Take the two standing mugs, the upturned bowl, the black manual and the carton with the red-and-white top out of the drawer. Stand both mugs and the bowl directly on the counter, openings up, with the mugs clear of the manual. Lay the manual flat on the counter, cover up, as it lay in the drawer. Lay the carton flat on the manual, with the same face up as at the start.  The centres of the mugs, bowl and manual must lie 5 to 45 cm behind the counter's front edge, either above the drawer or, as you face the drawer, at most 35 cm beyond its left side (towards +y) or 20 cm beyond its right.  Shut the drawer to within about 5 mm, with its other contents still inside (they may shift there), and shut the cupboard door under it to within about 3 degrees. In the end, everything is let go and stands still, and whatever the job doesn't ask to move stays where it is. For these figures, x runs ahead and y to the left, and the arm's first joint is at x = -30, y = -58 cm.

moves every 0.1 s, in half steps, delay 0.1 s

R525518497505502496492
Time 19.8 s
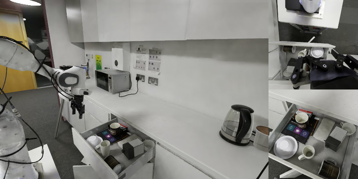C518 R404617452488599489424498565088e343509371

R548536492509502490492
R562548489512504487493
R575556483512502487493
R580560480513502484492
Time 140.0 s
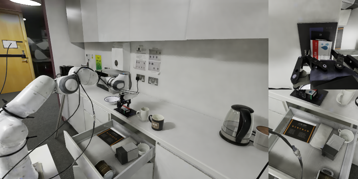C518 R481640529503600502427503432088e397555442

R500488504
R499494503
hold
hold
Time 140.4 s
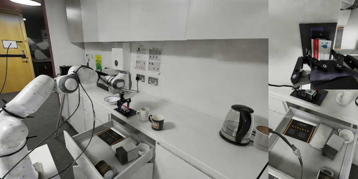C518 R481638530503600503427504432088e397554442

hold
R497464497
R496424495
R484418468498512501491
R475422439496522501491
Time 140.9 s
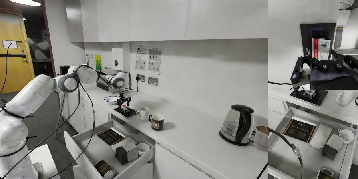C518 R481632530503600504426505433087e396551440

R470444420493526503492
R461470402490530502489
R456486395490532502489
R456496390491534499489
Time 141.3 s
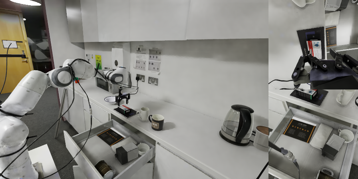C518 R477625520501600502417502444071e391541436

R468498416493524498500
R467496414494526496490
R468494409494528496490
R466494399492532495492
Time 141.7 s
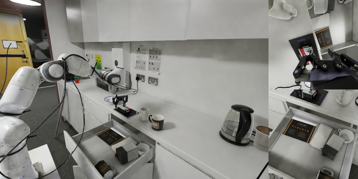C518 R472625509500600500410500457057e386532430

R475492422493522494500
R474490420493524494489
R473490416495526493489
R470492404493532494491
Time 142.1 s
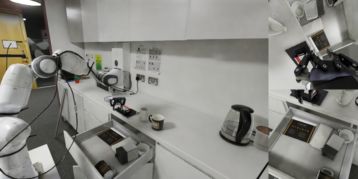C518 R468625498499600498405499470047e381525424

R478492425496522495500
R475490424496524495491
R474490420496526495491
R470492409493530494493
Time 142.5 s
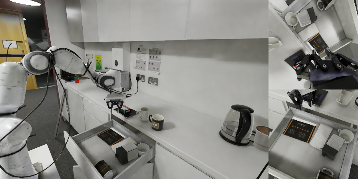C518 R463626487498600496401497484037e378519417

R477492427495522493500
R474492426495522493493
R473494423497524493492
R469498413495526493492
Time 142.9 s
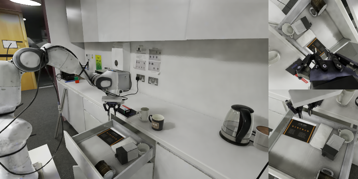C518 R459626476497600494400497497030e375515409

R476496432498520494500
R474496431498520494494
R472498427498522494494
R470502415497524493500
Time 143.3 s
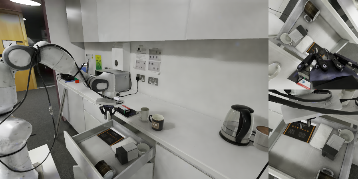C518 R453628465496600493401496510024e372512401

R477500434498518494500
R475500433500518494500
R474502431498520494500
R471506419497524493500
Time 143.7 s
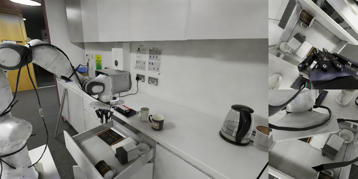C518 R448630455494599492402496520024e370510392

R482502434499518492500
R481502432500518494492
R479502427500520494492
R475506417500522494494
